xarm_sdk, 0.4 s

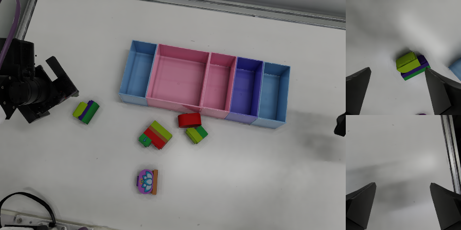R 399 -405 126, 71 -18 -68, -18 -98 6, 88. L 344 346 85, 34 14 -93, 67 -73 13, 88. Camera 187 21 746, 25 4 -97, 17 -99 0
right.set_servo_cartesian([398.5, -404.8, 126.0, 174.6, -46.7, -6.6])
right.set_gripper_position(850)
left.set_servo_cartesian([344.2, 346.4, 85.0, 172.1, -20.0, 44.9])
left.set_gripper_position(850)

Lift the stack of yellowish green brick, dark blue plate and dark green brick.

left.set_servo_cartesian([331.2, 303.2, 69.8, 180.7, 0.7, 71.3])
